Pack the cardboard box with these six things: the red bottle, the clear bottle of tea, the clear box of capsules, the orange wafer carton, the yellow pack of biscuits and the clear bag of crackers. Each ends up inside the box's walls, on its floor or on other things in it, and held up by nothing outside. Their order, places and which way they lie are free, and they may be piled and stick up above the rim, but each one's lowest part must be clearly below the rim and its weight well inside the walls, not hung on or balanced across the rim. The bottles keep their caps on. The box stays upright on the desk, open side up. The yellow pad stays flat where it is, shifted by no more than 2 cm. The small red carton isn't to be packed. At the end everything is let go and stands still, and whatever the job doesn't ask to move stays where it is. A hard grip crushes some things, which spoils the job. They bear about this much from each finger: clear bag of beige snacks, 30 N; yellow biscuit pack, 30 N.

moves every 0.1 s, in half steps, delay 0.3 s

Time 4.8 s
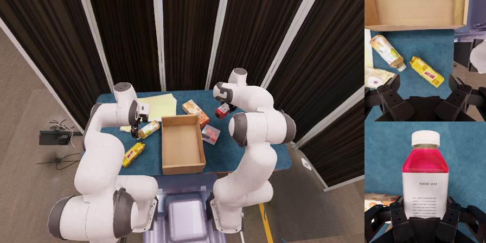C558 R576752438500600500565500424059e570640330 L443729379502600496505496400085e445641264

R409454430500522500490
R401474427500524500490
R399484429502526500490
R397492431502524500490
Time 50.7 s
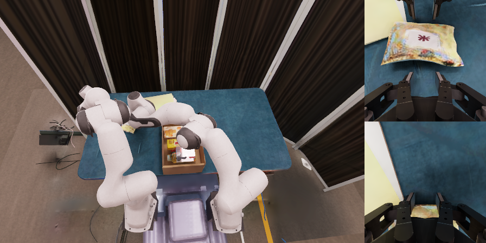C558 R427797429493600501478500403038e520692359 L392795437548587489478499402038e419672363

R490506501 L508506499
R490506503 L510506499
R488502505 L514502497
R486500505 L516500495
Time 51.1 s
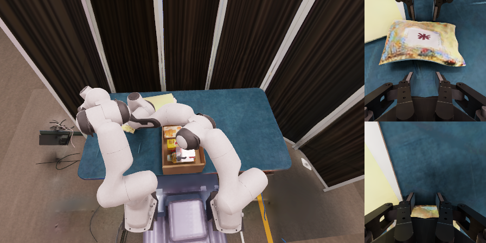C558 R426798429493600502478500403038e519694359 L392797437548587489478499402038e419672364

R484500503 L518500495
R484502503 L516500495
R482500505 L517500493
R480500505 L521500493
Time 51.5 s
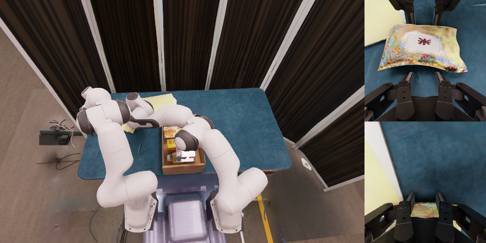C558 R424798430494600502478500403038e517697359 L395797437547587489478500403038e420671363

R482500503 L521500493
R484500503 L521500493
R484500503 L521500493
R484500503 L521500493
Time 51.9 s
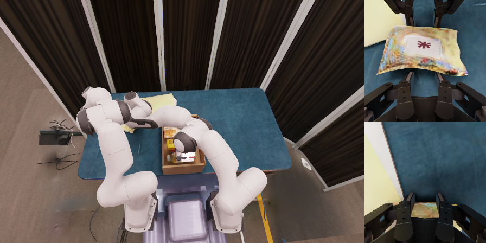C558 R423798430496600501478500402038e516700358 L395797437546588490478500402038e420670363

R484500503 L521500493
R484500501 L521500493
R484500501 L521500493
R484500501 L521500493
R484482501 L521482493
R484464501 L521464493
R488432501 L525432492
R492412497 L529414488
R502400494 L539402485
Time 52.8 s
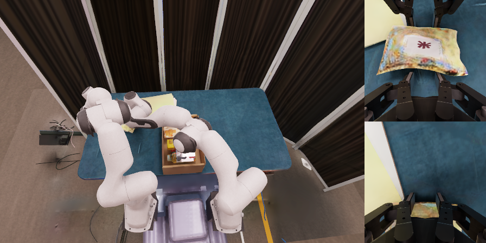C558 R423796431495600501478500402038e517698358 L395794437546588490478501402038e421668361

R511396491500498504500 L547400481
R531402488500496504500 L568404477496496498500
R543408485500494506500 L578412473496494498500
R562428480500492506500 L596430469496492498500
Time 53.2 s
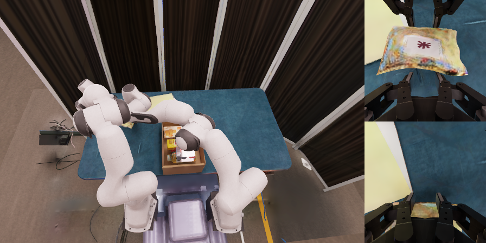C558 R426777430496600502478501402038e521685356 L398775436546588491478501402038e424659354

R570438479500492506500 L605442467496492498500
R537468485500496506500 L572472477
R497490492499498508500 L533492488
R470504498500500506500 L506508494
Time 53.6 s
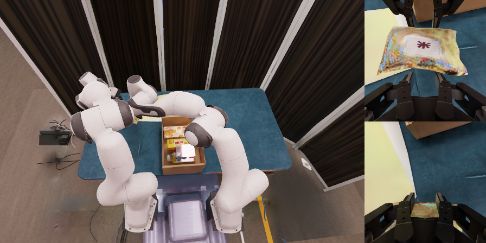C558 R441761428497600501483500401038e530669353 L413759432547588492484500401038e430649344

R476500498 L512506495
R484490501 L520496497
R484492501 L518496497
R482494499 L518500495
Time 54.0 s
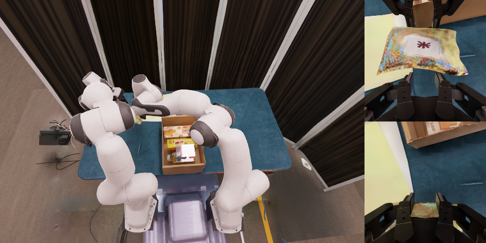C558 R443761427496600500484499401038e533664351 L414758431546588492484500401038e432646341

R482494499 L518500495
R492480497 L529486492
R502466494502498504500 L539472491
R533460488502494506500 L569466481498496496500
R555468482500492506500 L590474472498494496500
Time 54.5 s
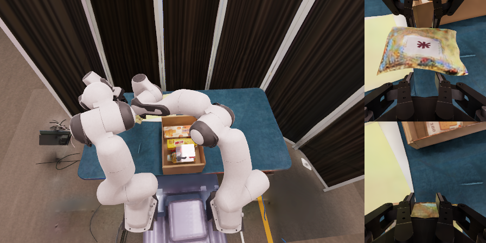C558 R443760427496600500484500401038e535662350 L415758431546588493484500401038e433645339

R578484477500492506500 L613488466500490498500
R584488476500490506500 L619492466500490498500
R588488474500490506500 L623494464498490498500
R586488474502490506500 L623496464498490498500
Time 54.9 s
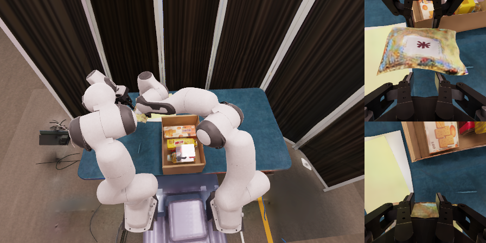C558 R457754425496600500489500401038e542654345 L429752428547588495488500401038e436641332

R584494474502490506500 L621500466500490498500
R584496472500490506500 L621504464500488498500
R584502474500490506500 L619508466500488498500
R582506476502490506500 L618514470500490500500
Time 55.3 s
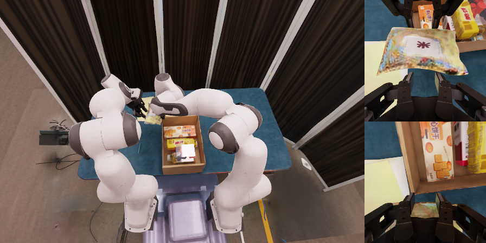C558 R480753421496600500496500400038e552644335 L451751421548588498495500400038e442636321

R580522475502490504500 L616528468500490500500
R578532475500490504500 L612538470500490498500
R564552478500492504500 L600556473500490498500
R553564482502492504500 L590570478500492498500
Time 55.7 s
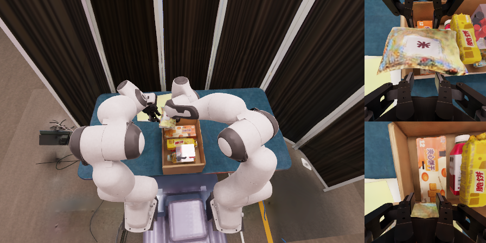C558 R502756416495600499503500400038e558639327 L473754415548588501503500400038e446635315

R531576486502494504500 L567580485
R513576491 L549580491500496498500
R492566497 L528568498
R486556499 L522558502
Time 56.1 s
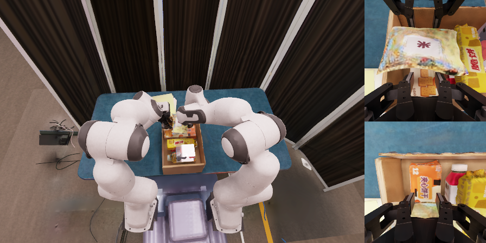C558 R517769412495600499508499400038e561639326 L489768410548588504508500400038e450636320

R482536501 L518538501
R480524499 L516526501
R480508499 L516508501
R480502499 L516502499
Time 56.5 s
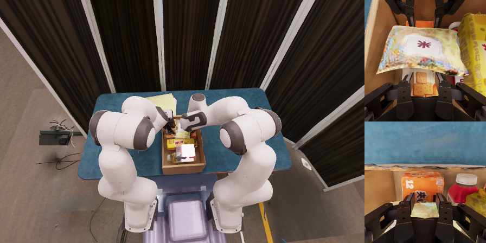C558 R519782412494600499509499400038e561642334 L490781410548588504509500400038e452640330

R480500499 L516500499
R480500499 L516498499
R478500498 L516498499
R480500499 L516498499
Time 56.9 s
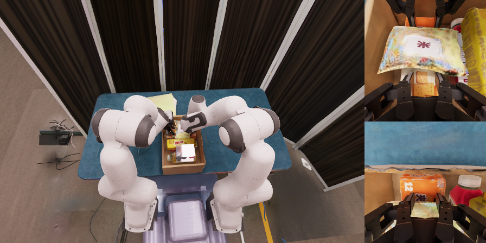C558 R519783412494600499509500400038e561642335 L490782410548588505510500400038e453640332

R480500499 L516498499
R480500499 L516498499
R488500499 L508498497
R496500500 L498498496
R504498500 L490498495
R514498501 L482498495
R516470501 L482470495
R510444499 L488442495
R504404496 L490404495
R506386494 L487390491
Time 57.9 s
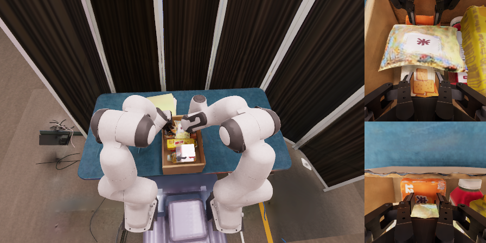C558 R521782413493600500509500400038e561641332 L488781410549587504509500400038e451639328

R532390500 L463394489
R552402502 L445404488
R564430502498498502540 L433430487498500502540
R560444504498498502540 L437446488498500502540
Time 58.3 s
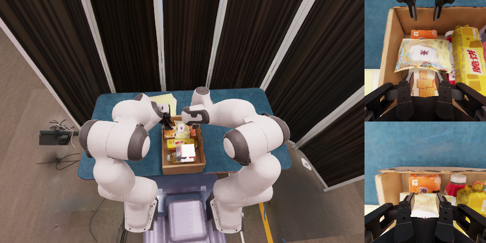C558 R524760413494600500509501400038e563636319 L485759410549587505509501400038e448635314

R544460501498498500540 L453462491498500502540
R536468500498498500536 L460470493500500500536
R516482499500500500527 L480484497500502500527
R506494498500500500519 L492496495500502502519
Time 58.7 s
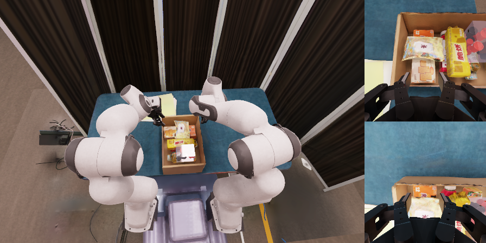C558 R537747414493600499509500400058e565634309 L472746408548587505510500400058e445633302

R496502498498498500510 L502504496498500502510
R496502498
hold
hold
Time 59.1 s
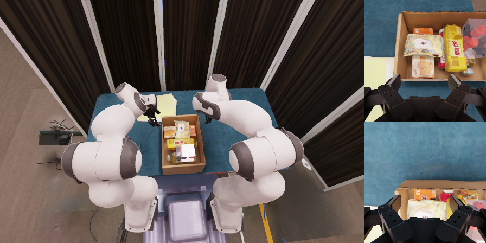C558 R539745414494600499509500400085e565634308 L470744408548587504509500400085e445633300

hold
hold
hold
hold
hold
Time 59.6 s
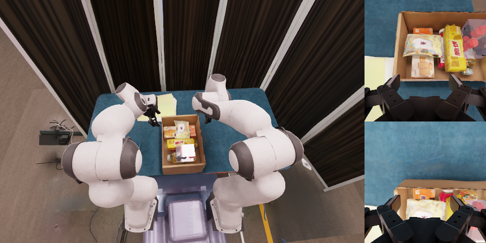C558 R539745414494600499510499400085e565634308 L470744408548588504509500400085e445633300

hold
hold
hold
hold
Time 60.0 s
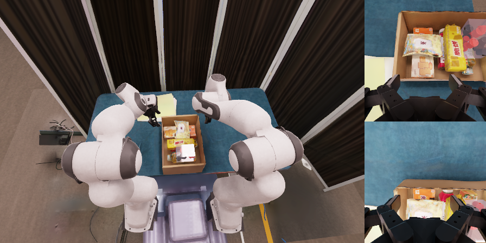C558 R539745414494600499510499400085e565634308 L470744408548588504510499400085e445633300

hold
hold
hold
hold
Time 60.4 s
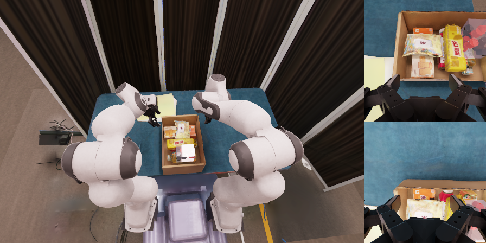C558 R539745414494600499510499400085e565634308 L470744408548588504510499400085e445633300

hold
hold
hold
hold
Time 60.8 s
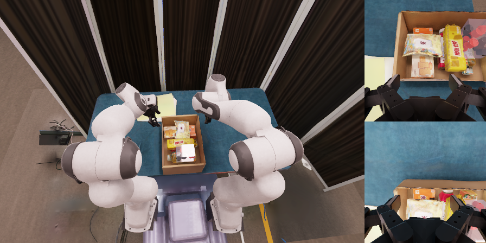C558 R539745414494600499510499400085e565634308 L470744408548588504510499400085e445633300

done
